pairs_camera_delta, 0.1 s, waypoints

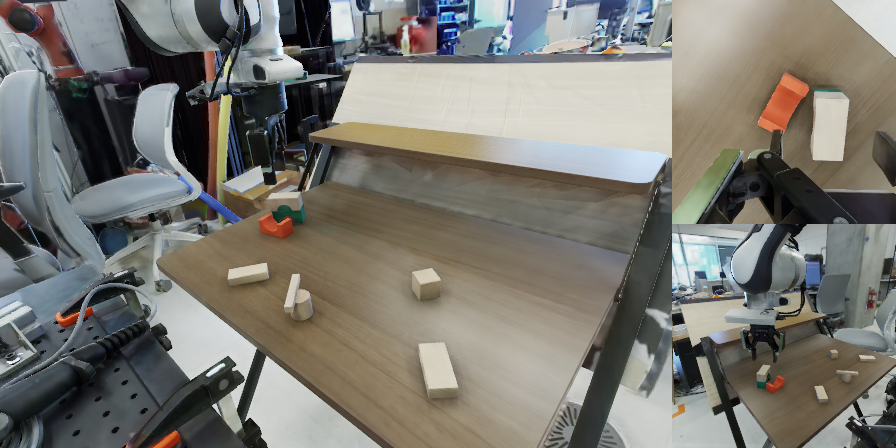R -115 -93 719, 7 89 45, 11 -46 88, 70. Camera 334, -10 -89 -45

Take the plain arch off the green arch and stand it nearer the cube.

position x=+9 y=+4 z=+12 rotation rx=-0.4 ry=+1.6 rz=-0.8 grip=-1
